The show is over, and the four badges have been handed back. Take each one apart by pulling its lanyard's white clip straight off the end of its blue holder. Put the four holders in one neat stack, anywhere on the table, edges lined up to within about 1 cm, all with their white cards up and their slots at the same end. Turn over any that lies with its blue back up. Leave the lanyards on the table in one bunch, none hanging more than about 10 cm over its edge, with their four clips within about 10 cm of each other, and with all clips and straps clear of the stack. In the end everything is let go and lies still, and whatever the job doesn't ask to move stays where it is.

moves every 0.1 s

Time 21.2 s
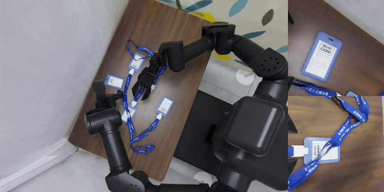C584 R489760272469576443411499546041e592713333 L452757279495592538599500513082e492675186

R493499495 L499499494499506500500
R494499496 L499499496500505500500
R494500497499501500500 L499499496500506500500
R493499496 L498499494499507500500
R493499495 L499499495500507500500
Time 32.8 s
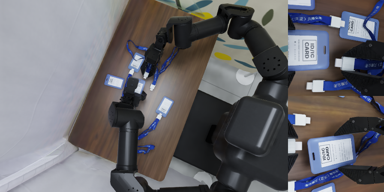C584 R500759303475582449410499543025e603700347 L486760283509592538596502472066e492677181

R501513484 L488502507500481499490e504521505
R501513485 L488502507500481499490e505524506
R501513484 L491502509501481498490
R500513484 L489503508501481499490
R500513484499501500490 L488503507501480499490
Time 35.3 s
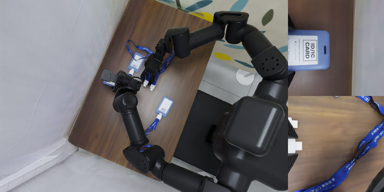C584 R500766294474582449410499544025e602705343 L457766296464592513534500594066e506702204

L494502503500491499490
L495501501500494500490
Le496493500
Le495493498
L498499499
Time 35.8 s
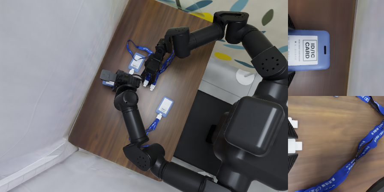C584 R500766294474582449410499544025e602705343 L455767296464593510527500596066e506701206

hold
hold
hold
hold
R500510500 L500510500500500499490
R500520500 L500520500499501498490
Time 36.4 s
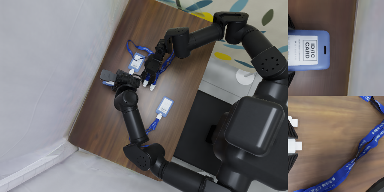C584 R500767294474582449410498544025e602705343 L455768297464593511528499596066e506701207

R502522500 L499520498
R502516501 L499515498
R501508501500500500514 L499507499500500500517
R500502501500500500514 L500503499500500500517
R500499500500500500511 L500500500500500500514e496493499
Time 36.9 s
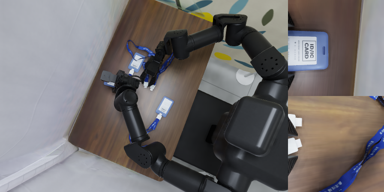C584 R500773294474582449410499544032e603707342 L455774296465593510529500596076e507701208

R500498500500500500505 L500499500500500500506e495492499
R500488502 L498481499499503501500
R500478503 L501466501500505501500
R499474508501500500500 L502469505502510502500
R501476510502500499500 L506483506503515501500
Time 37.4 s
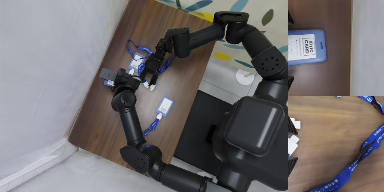C584 R501766295475583450410500544037e603705344 L457765298466593516539499592081e503696204

R502480514503501499509 L507493504503517501493
R503482517503501500509 L506495504503518502493
R505485521503501499513 L507496504503518502492
R506487524503502499509 L507496504503518502495
R505488526504502499512 L507497504503518503494
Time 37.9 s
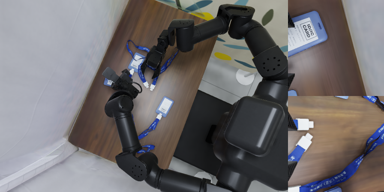C584 R503759303476585454411499545050e604700347 L461763300472591531565494576073e499693199

R506490527504502498509 L507497503502518503495
R506490527504502498513 L508497503502518502494
R507490527504502498509 L507496504503518502495
R506489527504502499513 L507496503503518502494
R506489527505502499509 L507497503502518502500
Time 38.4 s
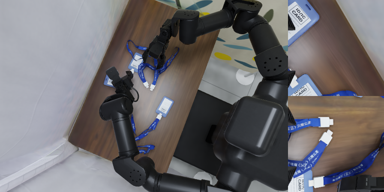C584 R508755317478590461413500549068e608694351 L466761304483587546588493546064e496687196

R507489527505502498513 L507497503502518502494
R507489526504501498509 L507497503502518502495
R506490527504502498513 L507497503503518502494
R506492525504502499510 L506497504503516502495
R504494517502501499506 L503499501501510502500
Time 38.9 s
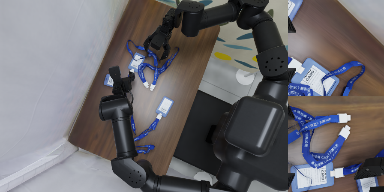C584 R511750329480593468414499551085e610689353 L470759306496584554598494517057e495682195

R502497508 L504498502501511502495
R500499504 L507497504503516502500
L507497504503518502494
L506499503502518502500
L505499504502516502494e502502505
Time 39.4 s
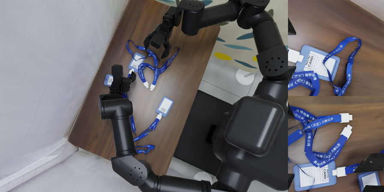C584 R511750330480593468414499551086e610688353 L475758308511582556599497486050e494680196

L504499503502514502500e502504504
L505499503503510501500
L504499503502510501500
L505500502502512501500
L503499502502511501500
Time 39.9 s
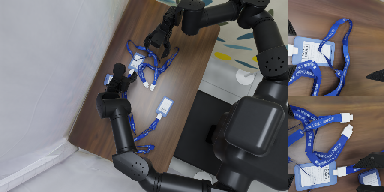C584 R511750331481593468414499551086e610688353 L478757309523579557593499464047e496681199

L500500501501506501500
L498501500
hold
hold
L501515504
L502529507
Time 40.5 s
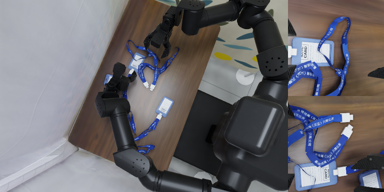C584 R511750331481593468414499551086e610688353 L478760311524579557592501460047e497683202

L505531505499501499500
L502527503
L500525504
L501520502
L500514500
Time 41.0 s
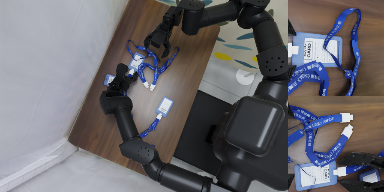C584 R511750331481593468414499551086e610688353 L479772313525579556591500460047e502690209

L499506500500500500460
L500503499500500500460
L500501500500500500464
L500501500500500500476
L500501500500500501476
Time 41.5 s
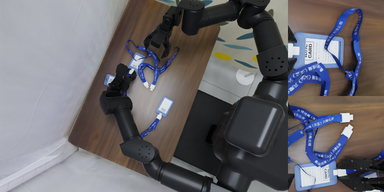C584 R511750331481593468414499551086e610688353 L479773313525579556591500460024e502690209

L500501499499500501476
R498499499 L498491491492500503490
R496498498 L496481483485499506490
R494498497 L492474478485499507490
R494499497 L491473476488500507490e491476491
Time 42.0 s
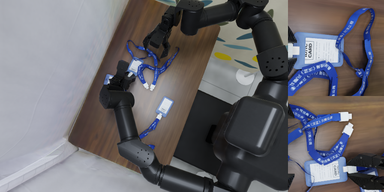C584 R510749330481593468414499551086e609688353 L477767305517590540592500461024e499681208

R496499498 L494484485493500504490e495491493
R494499495 L496486487497500501490
R491499491 L493486476496501501490
R492499491 L490487478496500502490
R487499486 L494488482500502501490
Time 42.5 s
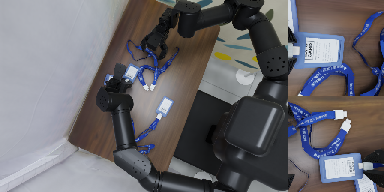C584 R507749328481593469414499551086e604690352 L474760295515593533592500460024e495676200

R481499481 L498488480504504498490
R477499472 L499491482508504496490
R477499473 L504494491511505495490
R481499476 L507497495509504495490
R484499481 L506498496507503496490
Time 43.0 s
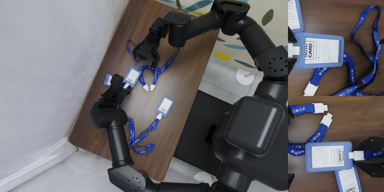C584 R497748317481593468414499551086e594692348 L474757289523587543589499454024e492677188

R487499485 L506497498507503497490
R489499487 L504498498505502498490
R491499489 L503498499504502498490
R492500491 L503497500504502498490
R493500493 L501499498503500499490
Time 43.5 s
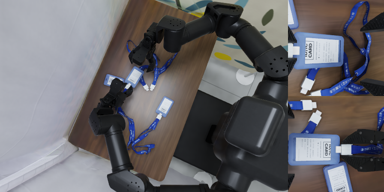C584 R492748311481593468414500551086e587693345 L476756288528582550587500450024e492680183

R494500494 L501499498502500499490
R494499493 L502498500502501498490
R494500493 L502498500503501498490e501507496
R495500494 Le501507496
R497500497
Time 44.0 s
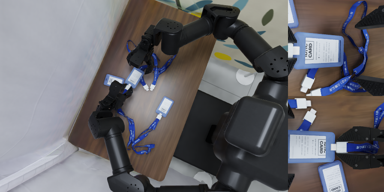C584 R490748308481593468414500551086e584694343 L476756287531580552586500449024e493682181

R499500499 L501498501
R499500499
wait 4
R498514495501501500500
R495528490
R499528489
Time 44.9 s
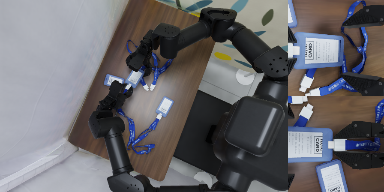C584 R488754306480593469414498552086e583696341 L476756287531580552586500449024e493682181

R499523491
R496523492500501500500
R499516494500501500460
R501506497499500500460
R500500500500500500460
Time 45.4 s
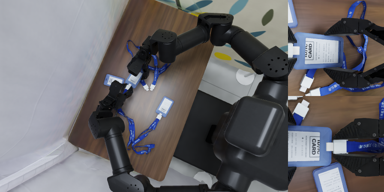C584 R487762304480593470415498553066e583700339 L476756287531580552586500449024e493682181

R500499500500500500460
R500499500500500500460
R500500500500500500460
R501500502 L498500496
R502499504 L495500491
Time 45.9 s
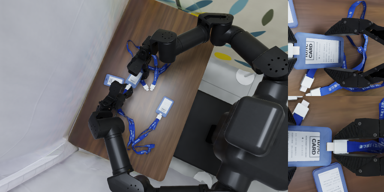C584 R487761304480593470415498552067e583700339 L476756287531579552586500449024e493682181

R503500505 L493500489
R503500505 L493500489
R498501503500503500490 L510507494498502502490
R494501503500506500490 L525513498495502503490
R492501501500506499490 L534514502494503503490
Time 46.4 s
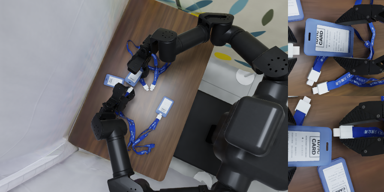C584 R487762306478593471417498556067e583700339 L479758283529582549586500448024e492682178

R492501501500507499490 L533513502495503503490
R490501502500508500490 L534514502495503503490
R491501502500507500490 L531513501495503503490
R490502503500508499490 L522517501496503502490
R488502503500510499490 L514523501497501501490e504515506
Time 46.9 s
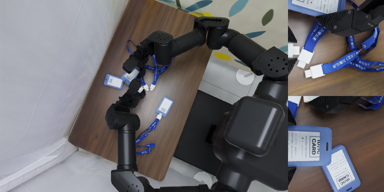C584 R482763308476594475427499568067e578701334 L493766284526588540583501444024e493682180

R487501503500510500490 L507522499e504517503
R487500502500510500490 L504516499
R487501503501511499490 L499507500500500500514
R487501502500510499490 L500503500500500500514
R486501502500510499490 L500502500500500500511
